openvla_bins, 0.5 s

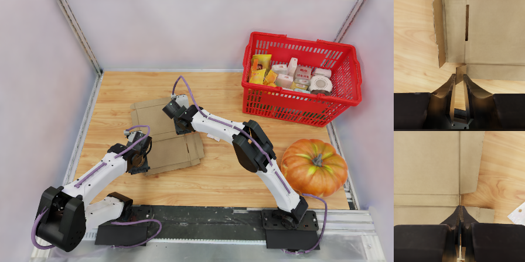R -58 -8 1050, -11 -5 99, 98 -19 10, 1. L -226 153 958, -14 15 98, 97 -16 16, 13. Camera 952, -2 -50 -87

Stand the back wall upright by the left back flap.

129 130 127 145 125 129 0 130 95 99 138 143 150 36
